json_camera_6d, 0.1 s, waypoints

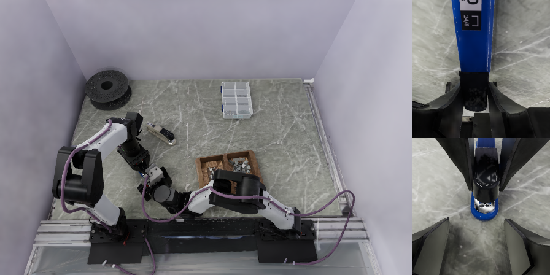R -226 168 989, -68 -49 55, 72 -59 36, 66. L -253 117 990, -4 52 86, 74 -56 38, 28. Camera 962, 2 -52 -86
{"right": {"position": [-0.226, 0.168, 0.989], "rotation": [-0.146, -0.640, -0.755, 0.723, -0.590, 0.360], "gripper": 0.066}, "left": {"position": [-0.253, 0.117, 0.990], "rotation": [-0.674, -0.646, 0.358, 0.738, -0.561, 0.375], "gripper": 0.028}}

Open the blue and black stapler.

{"right": {"position": [-0.234, 0.153, 1.000], "rotation": [-0.144, -0.641, -0.754, 0.737, -0.578, 0.351], "gripper": 0.066}, "left": {"position": [-0.254, 0.116, 0.992], "rotation": [-0.673, -0.648, 0.357, 0.739, -0.562, 0.373], "gripper": 0.000}}
